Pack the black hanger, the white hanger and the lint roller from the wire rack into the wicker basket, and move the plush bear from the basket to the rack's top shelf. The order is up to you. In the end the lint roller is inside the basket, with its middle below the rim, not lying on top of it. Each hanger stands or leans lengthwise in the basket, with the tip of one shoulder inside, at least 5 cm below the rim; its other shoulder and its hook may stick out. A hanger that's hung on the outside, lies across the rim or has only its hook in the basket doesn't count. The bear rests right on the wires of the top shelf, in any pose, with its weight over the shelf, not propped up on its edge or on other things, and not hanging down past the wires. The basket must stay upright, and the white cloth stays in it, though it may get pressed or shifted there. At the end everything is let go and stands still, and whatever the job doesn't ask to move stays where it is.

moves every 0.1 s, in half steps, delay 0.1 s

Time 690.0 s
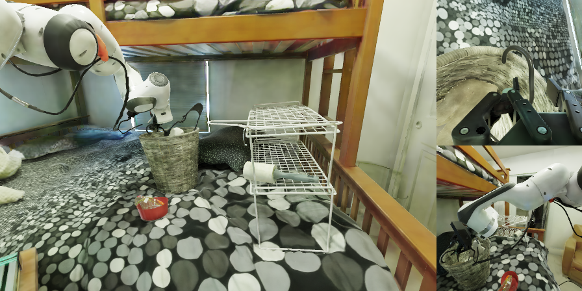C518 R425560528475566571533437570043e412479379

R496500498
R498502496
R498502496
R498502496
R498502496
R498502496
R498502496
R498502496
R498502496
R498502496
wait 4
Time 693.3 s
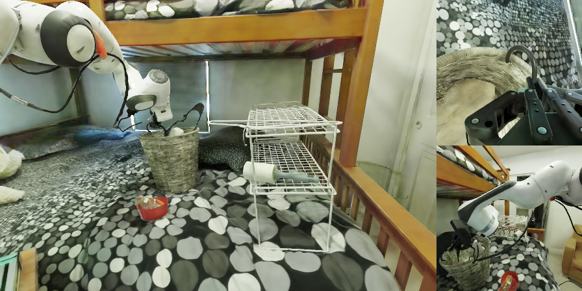C518 R426557528475567570534438571007e411477378

R499470512500508500492
R500476518498512500492
R503480527496518500492
R508486537496526500492
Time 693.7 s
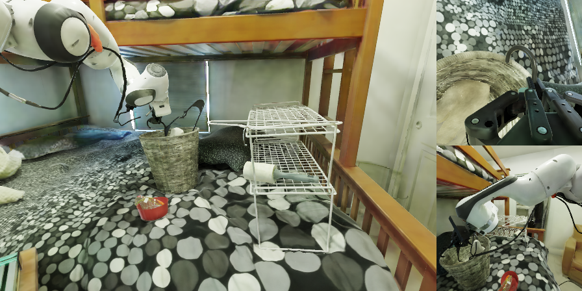C518 R427554528479568570538440570007e408476378

R510486550496532498492
R513492558496536498492
R515496564498538498492
R516504568500538498492
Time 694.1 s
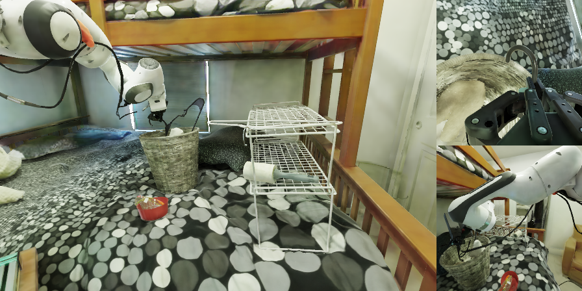C518 R429551531491573568550444566007e402477381

R518512573500536496492
R520518571500534496492
R520520571500530496492
R516526568498528496492
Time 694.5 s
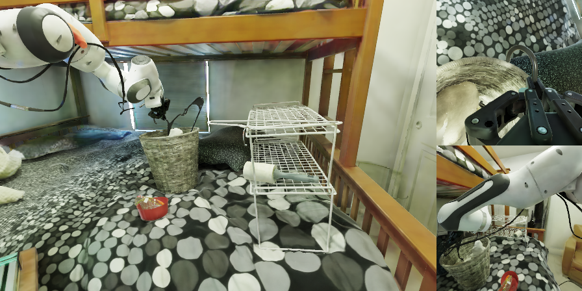C518 R433551536504575566562446557007e396482385

R513530564498524498492
R509536559498520496492
R504542555500514496492
R498544550500510496492
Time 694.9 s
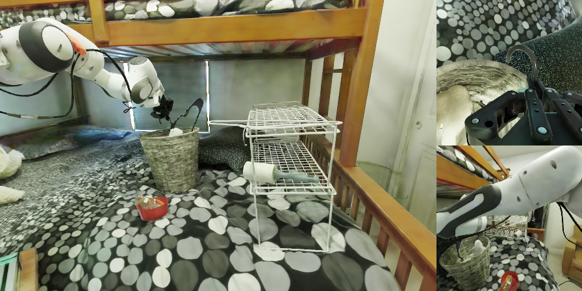C518 R437553540514576563569447549007e393489389

R493538543
R487534539502502498492
R484530536
R482530532
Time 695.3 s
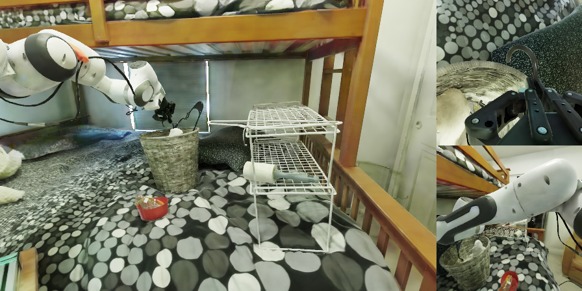C518 R438557542517577562572447546007e392494391

R482534530500496498492
R483536528
R483532528
R483530526
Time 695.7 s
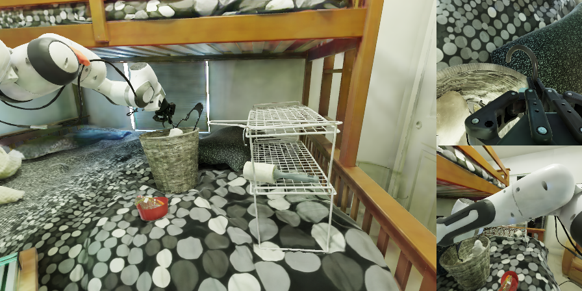C518 R438558543518577562572447545007e393496392

R483528524
R483526522
R483526520
R486522518
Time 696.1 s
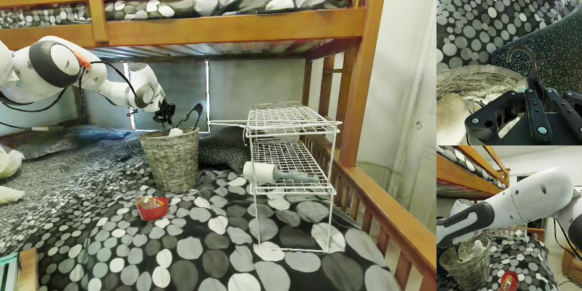C518 R437559544518577562571447546007e393498393

R490516515
R494502515
R496484514
R495476511
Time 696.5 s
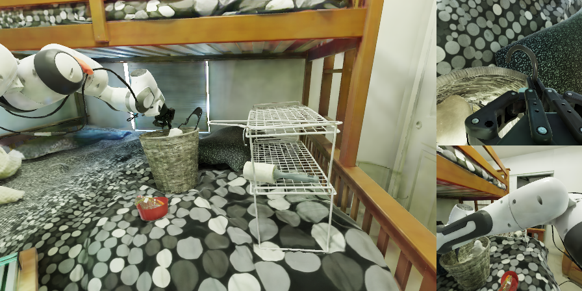C518 R437564545518577561570447547007e393502394

R495478507
R494486503
R494496499
R497502496
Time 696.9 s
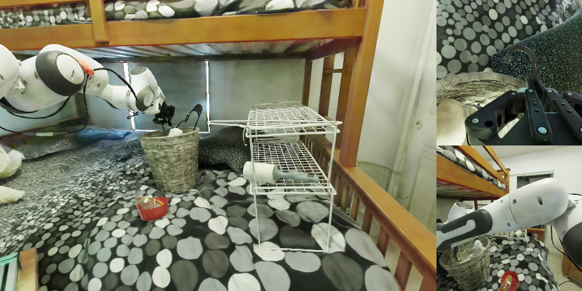C518 R436561547517576563570446546007e393503394

R497502496
R498502496
R498500496
R498500496
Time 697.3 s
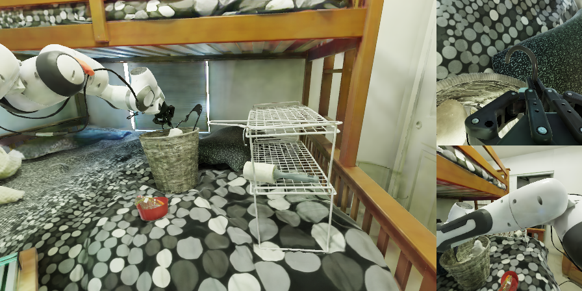C518 R436562547517576562570446547007e394502394

R498500496
R499500494
R499500494
R499500494
R500500496
R500500496
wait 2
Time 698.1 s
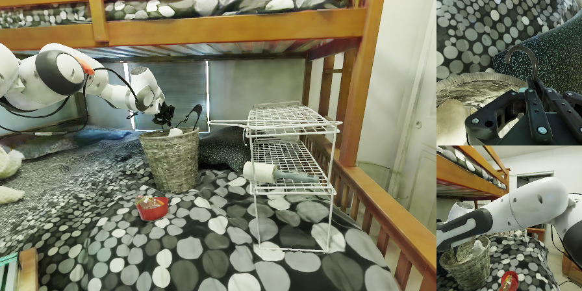C518 R436562546516577562570447547007e393502394

hold
hold
hold
hold
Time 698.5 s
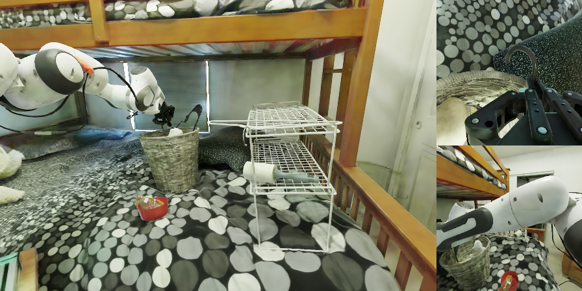C518 R436562546516577562570447547007e393501394

hold
hold
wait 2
R502498500502502498528
R502500500502502498528
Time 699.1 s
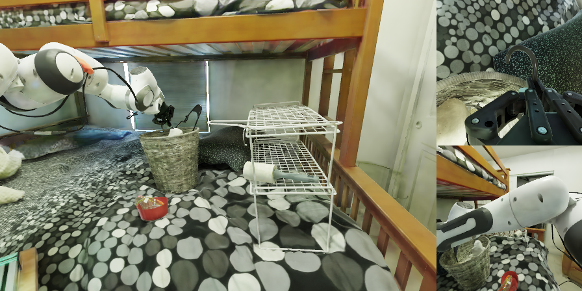C518 R436561546517576562570446547008e393501394

R502500500500502500527
R502500498500502500518
R502500498500502500510
hold
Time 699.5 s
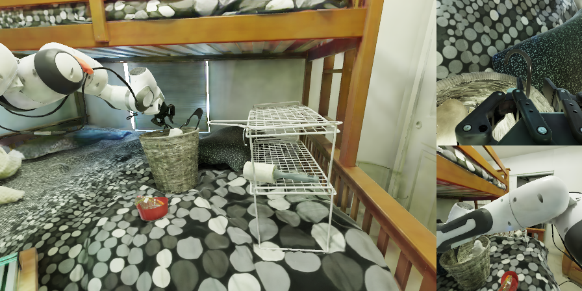C518 R436561546517576563570446546035e393501394

hold
hold
hold
hold
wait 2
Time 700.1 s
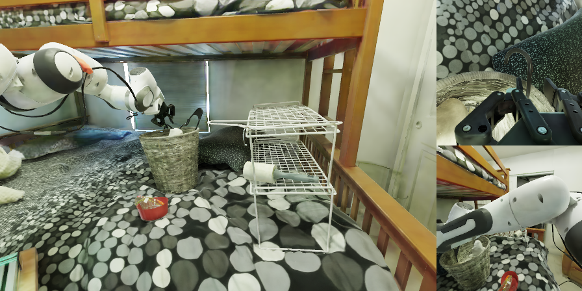C518 R436562546517576563570446546035e393501394

hold
hold
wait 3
R496488485496500502500
R492476469493498505500
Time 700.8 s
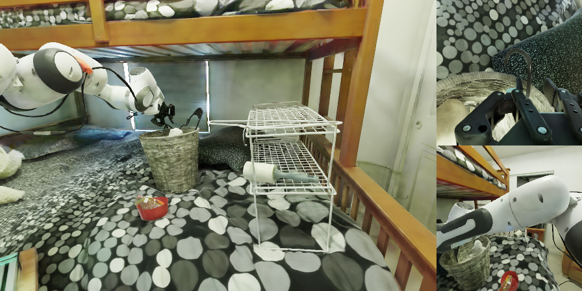C518 R436561546517576563571446546035e392499393

R485476440482498512500
R480478415474498519500
R472498396465496526470
R467512387460494531470
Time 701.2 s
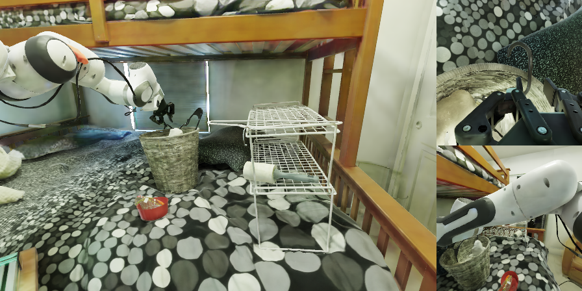C518 R436558538514582556574454548032e392492391

R462530393460492531474
R459540403462490532483
R460552417466490530492
R462558429468490528500
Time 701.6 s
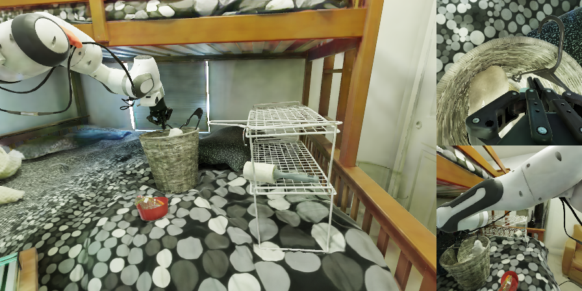C518 R432563524502592540580475555005e393485387

R466564446473490525500
R469566458477490523500
R475566475484490518500
R479568487488492515500
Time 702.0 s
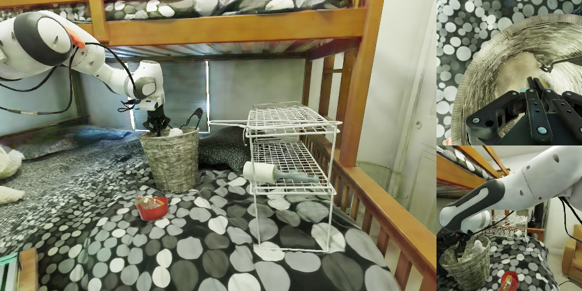C518 R427572516491596528581490558005e394485387

R486564498491492511500
R487560505493492509500
R493548511497492508500
R498536518499492506500
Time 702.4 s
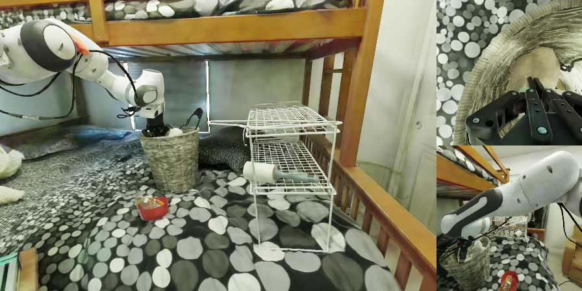C518 R425582513489596524581495559005e395487388

R503528525502492504500
R509524529502494504500
R512520532503494504500
R514516534503494504500
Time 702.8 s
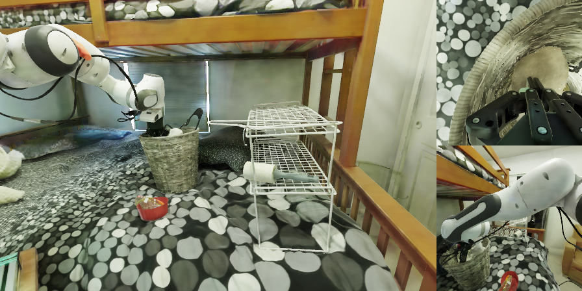C518 R425585514488597523581496559005e395490390

R516512536502494504500
R516510536502494504500
R516508534502492504500
R516508532502494504500
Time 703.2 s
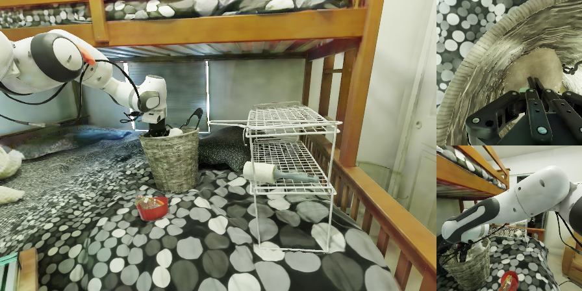C518 R427586516488596524581495559005e397493391

R515506530500494504500
R513506530500494504500
R513504528500494504500
R513506526500496504500
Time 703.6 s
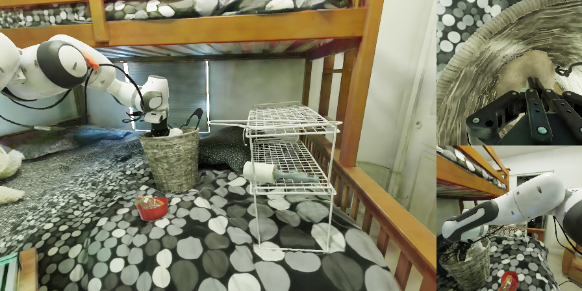C518 R428586519488596524580495560005e398497392

R512498520
R510490515
R509478511500500502500
R509468509502502502500
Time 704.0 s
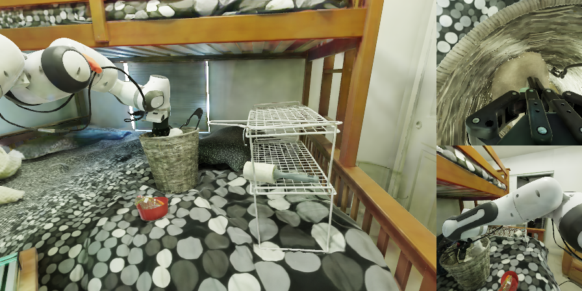C518 R430585520488596525580495560005e399499392

R512462503502506498540
R514454498502510496540
R519452494503512492540
R519454490503514488540
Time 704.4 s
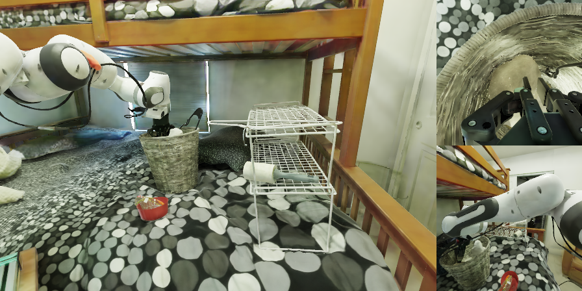C518 R431579521490596527582493556026e399496391

R514470488501512490540
R509484489499506492540
R507496489498502496540
R509502493498502496536
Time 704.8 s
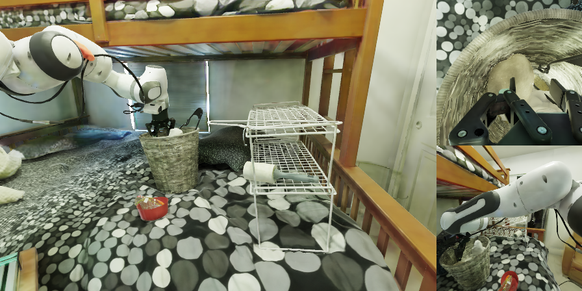C518 R431575520493596529585490553060e397492390

R511502495498500496528
R508500497498500496519
R506498499500500496511
R504498500
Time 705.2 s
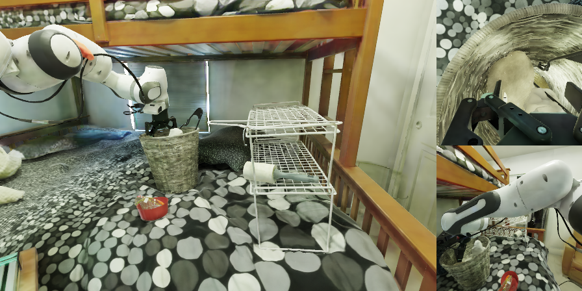C518 R432575520495596528585489552088e397491390

hold
hold
hold
hold
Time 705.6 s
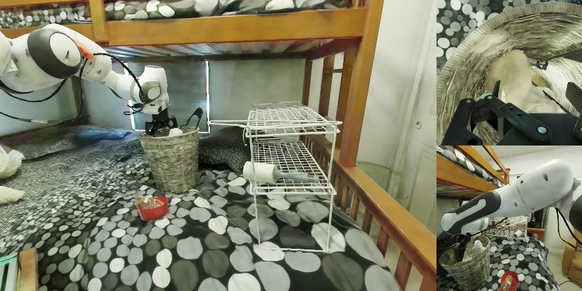C518 R433575520496596529585488552088e396491390

R495506489491502505500
R495512477483504506500
R494518467477506509500
R494522465473506511500
R498526470475506511500
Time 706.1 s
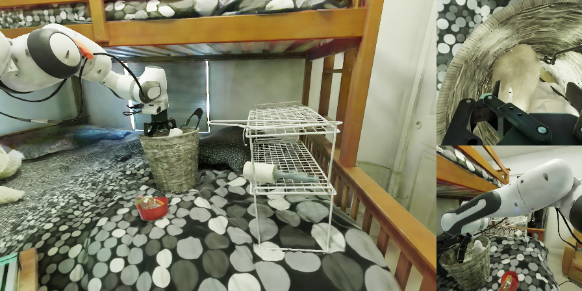C518 R431577515493598521586495550088e397492390

R503532474475506509500
R504544482479506508500
R503552488481504506500
R502554496485502504500
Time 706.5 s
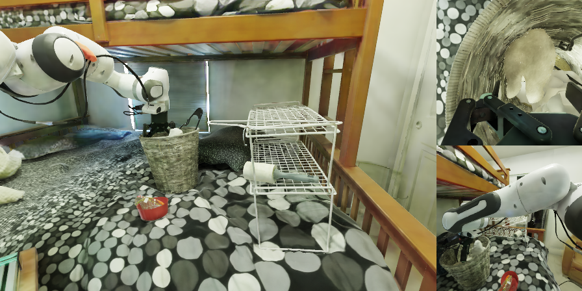C518 R430581510490599511588504547088e398495391

R502552500490500503500
R503544506494500503500
R503538506
R503532508
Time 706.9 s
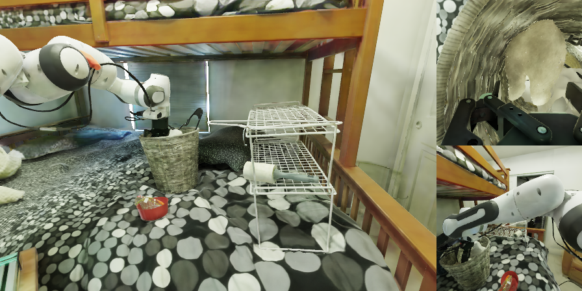C518 R430588509490599507589506546088e399499392

R503530508
R503530510
R503530512
R503526512
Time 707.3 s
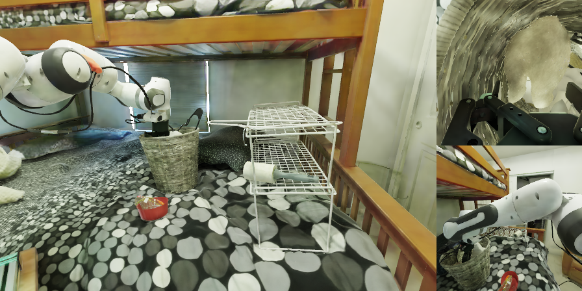C518 R431590508490599506589506546088e399501393

R503526512
R502526514
R500526514
R500528514
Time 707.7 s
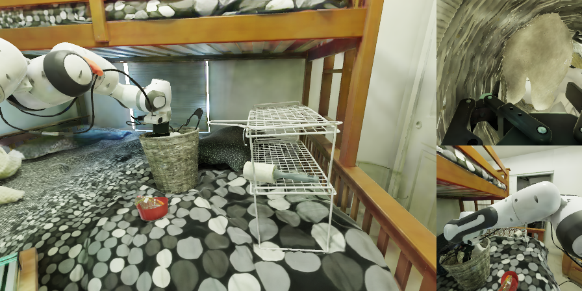C518 R431592508490599506589506546088e400502393

R500530514
R498528516
R498526516
R498522516
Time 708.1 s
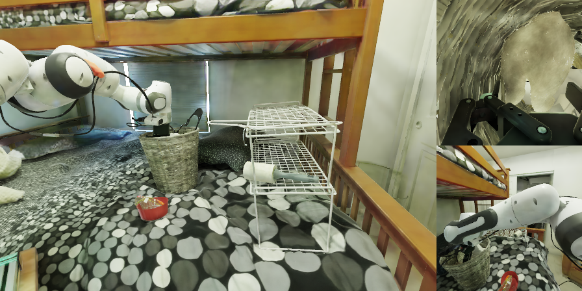C518 R431594508490599506589507546088e400503394

R498520514
R498518514
R498514514
R496504514
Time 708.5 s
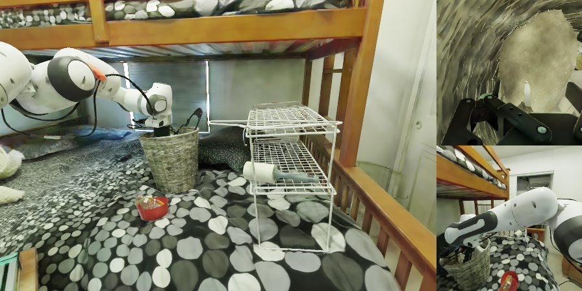C518 R431597509489599505589507546088e401506394

R497494512
R495484509
R495480507
R496482503
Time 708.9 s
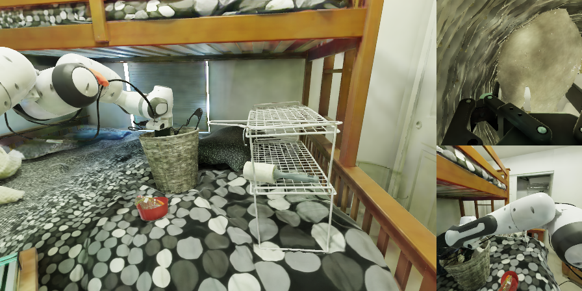C518 R431598510489599506588507546088e401508394

R498486502
R500494498
R502498496
R502500496
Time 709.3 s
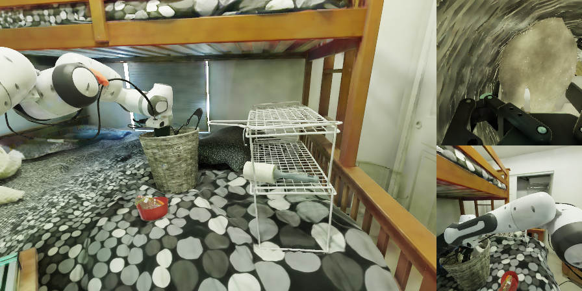C518 R431597510488599506588508546088e402508394

R500500496
hold
hold
hold
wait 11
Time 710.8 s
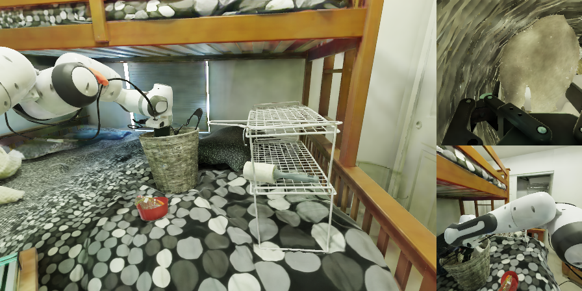C518 R431597510488599506588508546088e401508394

hold
hold
hold
hold
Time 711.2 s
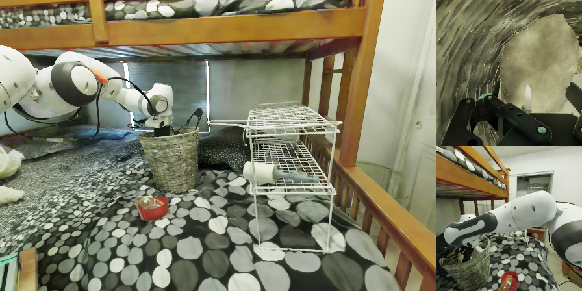C518 R431596510488599506588508546088e401507394

hold
R505500509504500497500
R508500517509502495500
R511500524513502491500
R511500527515502492500
R509500527515504492500
R509498529515504492500
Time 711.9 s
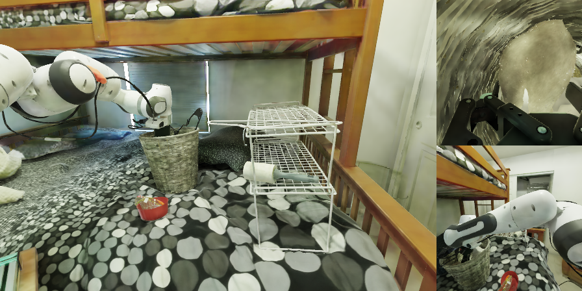C518 R432596514492599512589502545088e400506394

R507498529515504492500
R505498527513504493500
R503498525511504495500
R503498523511504495500
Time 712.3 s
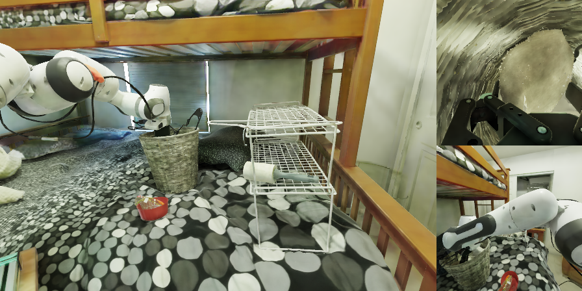C518 R432596517495598518590496544088e399505394

R503498525511504495500
R501498524511504495500
R499498522509504495500
R500498516506504497500
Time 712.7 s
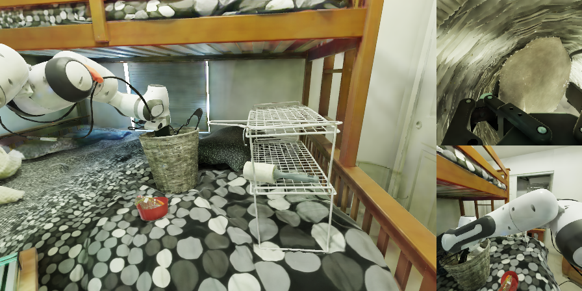C518 R433596520497597523590493543088e398505394

R501500510
R501502508
R501502506
R501500506
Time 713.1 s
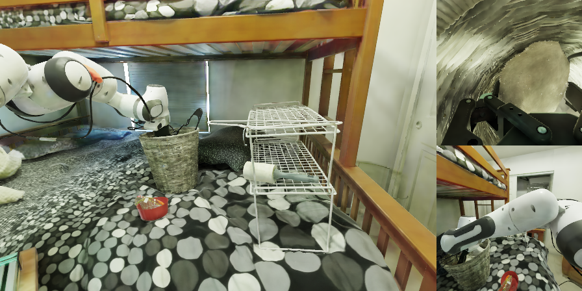C518 R433595521498597524590492543088e397505394

R501500506
R500502504
hold
hold
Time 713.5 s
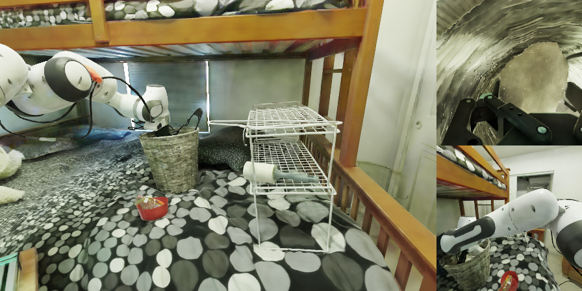C518 R433595521498597524591491542088e397505394

hold
hold
R500502500500500500460
R500502500500500500460
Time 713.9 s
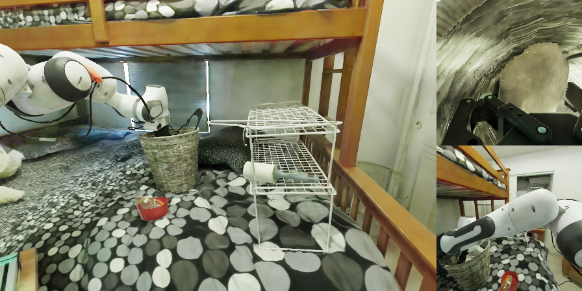C518 R433595521498597525591491542085e397505394

R500502500500500500460
R500502500500500500460
R500502500500500500460
R500502500500500500460
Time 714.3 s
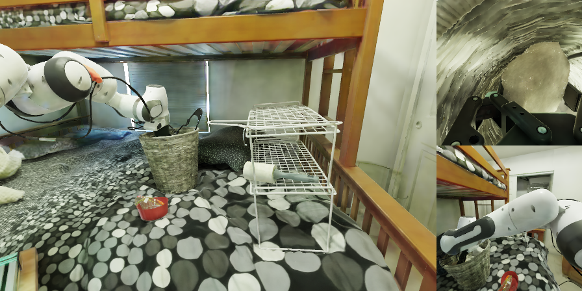C518 R433595521498597525591491541078e397505394

R500502500500500500460
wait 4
R500490502
R498478502
R496460503502500502490
R494444503502502504490
R494426501503502508490
